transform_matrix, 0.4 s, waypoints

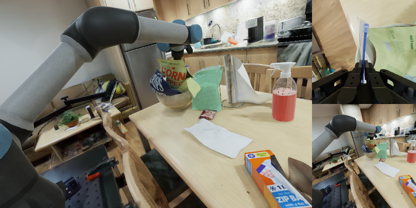R 794 488 239, 9 47 -88, -35 -81 -47, 3. Camera 229 -387 457, 35 86 -38, 86 -46 -24
matrix: 0.931 -0.354 0.089 0.794 -0.353 -0.810 0.469 0.488 -0.093 -0.468 -0.879 0.239; gripper: 0.003

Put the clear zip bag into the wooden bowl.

matrix: 0.931 -0.353 0.092 0.795 -0.353 -0.809 0.469 0.488 -0.091 -0.469 -0.878 0.231; gripper: 0.043
